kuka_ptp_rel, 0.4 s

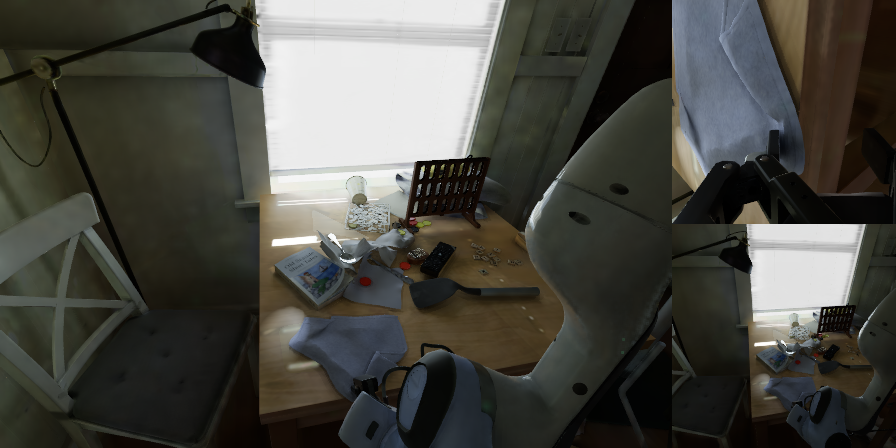R joints 16 42 20 -120 -101 128 58, 539 253 -14, 63 -34 -70, -61 33 -72, 64. Camera 354 530 591, 58 -62 -52, -72 -70 3

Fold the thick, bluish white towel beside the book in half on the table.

PTP_REL {A1 -0.22, A2 -1.08, A3 0.24, A4 -0.38, A5 0.65, A6 0.14, A7 -0.77}
GRIP(63.0)
